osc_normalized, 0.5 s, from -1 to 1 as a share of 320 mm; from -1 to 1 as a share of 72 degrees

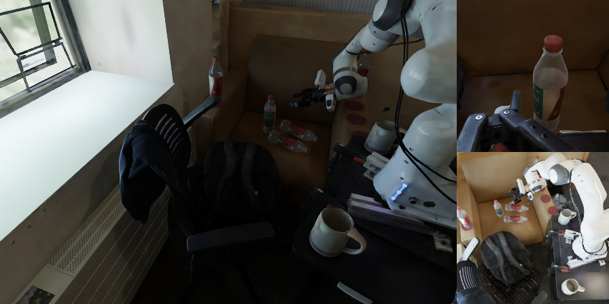R 528 -477 -75, 88 21 -43, 24 -97 2, 88. Camera 119 683 588, 43 -63 -65, -82 -57 1

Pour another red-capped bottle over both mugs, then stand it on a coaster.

[0.008, 0.004, 0.006, -0.002, -0.003, 0.003, -1.00]
